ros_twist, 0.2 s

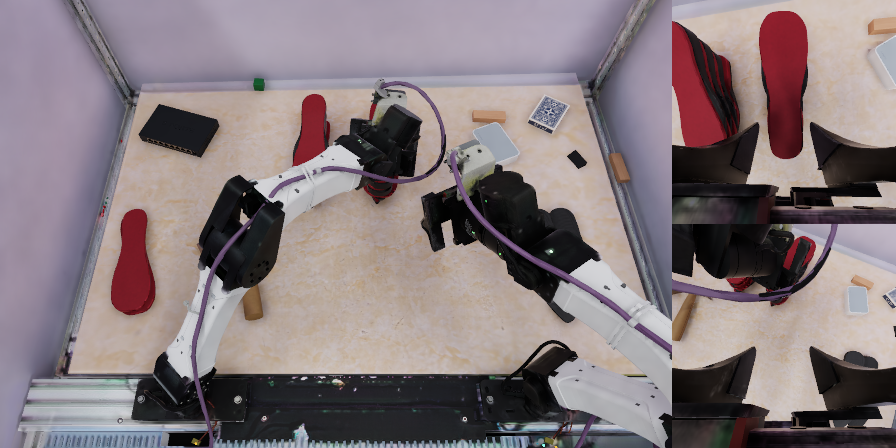R 278 -148 197, 77 37 -52, 43 -90 0, 87. L 466 -46 98, 75 -9 -66, -14 -99 -1, 82. Camera -165 15 956, 49 3 -87, 1 -100 -3

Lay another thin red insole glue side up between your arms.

right_twist: {linear: {x: 0.000, y: 0.000, z: 0.000}, angular: {x: 0.00, y: 0.00, z: 0.00}}
right_gripper: {position: 0.088}
left_twist: {linear: {x: -0.031, y: 0.063, z: 0.114}, angular: {x: -0.03, y: 0.03, z: 0.02}}
left_gripper: {position: 0.082}
